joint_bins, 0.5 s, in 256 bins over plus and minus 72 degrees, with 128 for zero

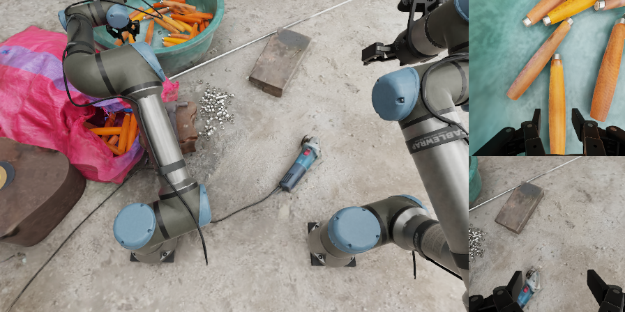R joints -73 -54 -111 -77 83 15, 376 -349 433, 50 1 -87, 0 -100 -1, 88. L joints -67 -148 -44 -68 91 6, 872 519 69, 18 8 -98, 29 -96 -2, 46. Camera -176 16 977, 45 1 -89, 2 -100 -1

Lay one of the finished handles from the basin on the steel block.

128 128 128 128 128 128 255 128 126 126 131 128 128 133
